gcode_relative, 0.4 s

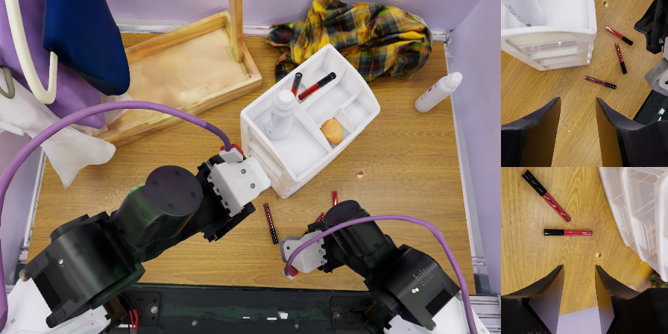R 194 -183 159, 31 26 -91, 90 24 38, 33. L 228 15 311, 45 -67 -58, -83 -56 0, 39. Camera 146 -4 826, 24 0 -97, 2 -100 1

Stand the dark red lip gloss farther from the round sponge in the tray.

T1 G91 G1 X-8.9 Y46.5 Z-55.6 A-12.3 B10.2 C20.7 S34.1
T2 G91 G1 X0.0 Y0.0 Z0.0 A0.0 B0.0 C0.0 S37.9
